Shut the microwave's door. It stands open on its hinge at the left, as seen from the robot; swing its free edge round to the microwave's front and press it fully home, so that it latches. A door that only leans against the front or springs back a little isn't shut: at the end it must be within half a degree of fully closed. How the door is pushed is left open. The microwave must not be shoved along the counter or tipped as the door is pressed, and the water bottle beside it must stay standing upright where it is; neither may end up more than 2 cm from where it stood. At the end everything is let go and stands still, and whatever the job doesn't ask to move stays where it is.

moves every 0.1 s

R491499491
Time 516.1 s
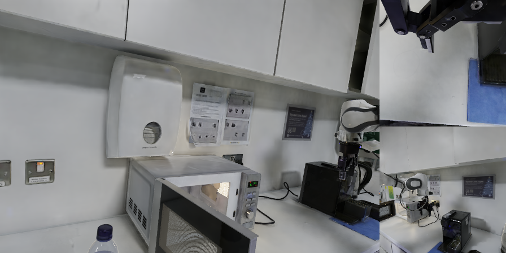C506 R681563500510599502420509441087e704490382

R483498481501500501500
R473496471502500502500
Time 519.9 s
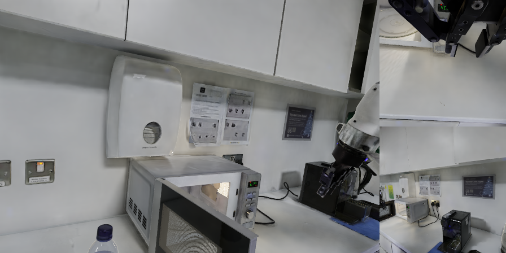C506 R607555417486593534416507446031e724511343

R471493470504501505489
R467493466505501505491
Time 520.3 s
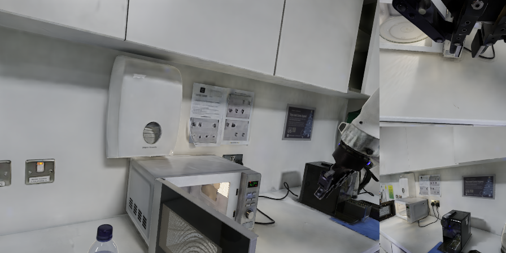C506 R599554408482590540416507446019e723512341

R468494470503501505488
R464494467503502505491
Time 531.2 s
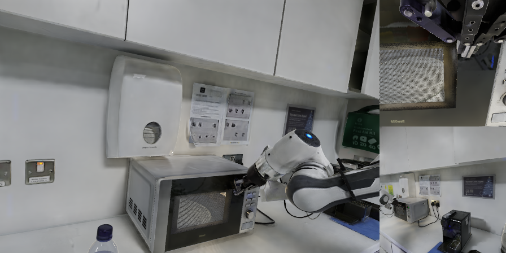C506 R550575455465572560412498452000e666506352

hold
hold
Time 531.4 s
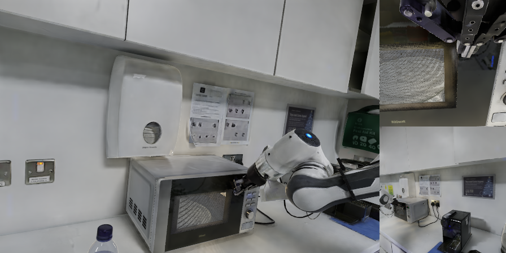C506 R550574455465572560412497452000e666506352

hold
hold
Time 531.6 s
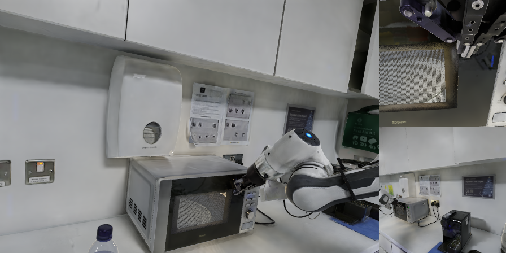C506 R550574455465572560412497452000e666506352

R501501501
R501501501
R507498492
R512494484
R520483469501499499540
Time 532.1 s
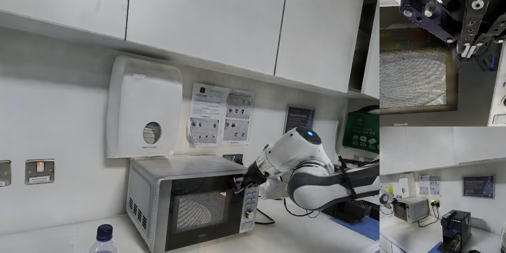C506 R550572454464571560412496452001e668506351

R529476456501499498540
R533468452501500498540
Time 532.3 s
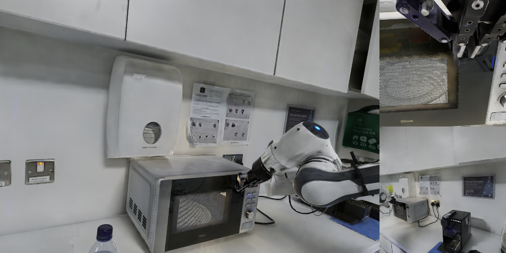C506 R552567448463572559413495452015e673505348

R534462454502500498540
R531467466502501498540
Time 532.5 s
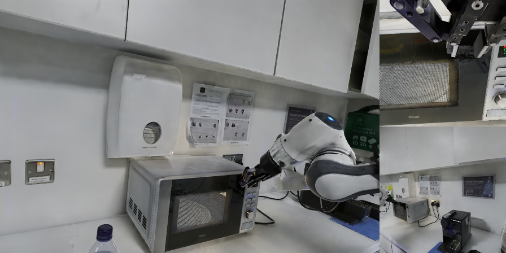C506 R554562443463572559413495451027e678506345

R527475476502501498540
R521490487502501498540
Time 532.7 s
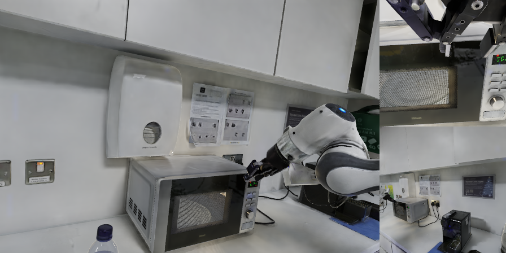C506 R558555438463571560413495451048e684508341

R516501494501501497540
R513508498500501497534
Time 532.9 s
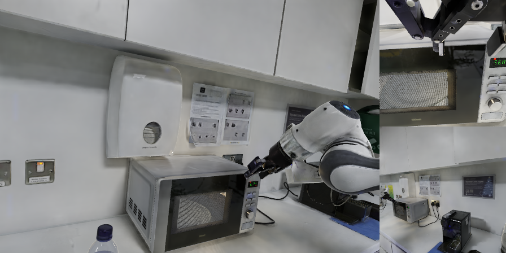C506 R558553437463571560413496452065e685509339

R512511499500500497526
R511510499500500497518
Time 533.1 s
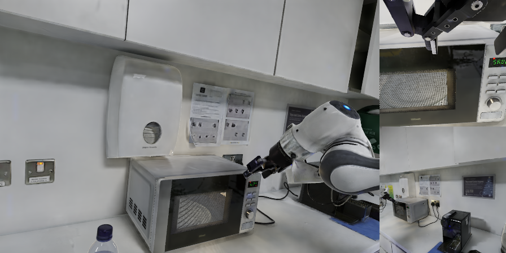C506 R559554437463571560412496452082e685509339

R511510499500500497509
R509508498
